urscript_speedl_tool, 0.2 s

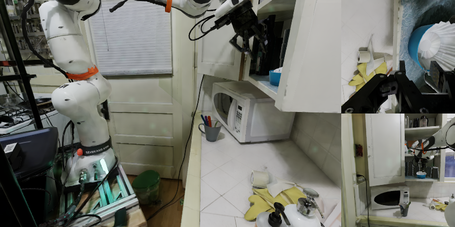R 310 23 631, 49 87 -7, 86 -49 -13, 41. Camera 500, -1 36 93, 100 3 0

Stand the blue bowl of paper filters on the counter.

speedl(in_tool([0.001, 0.019, 0.055, 0.00, 0.00, 0.00]), a=5)
rq_move(140)
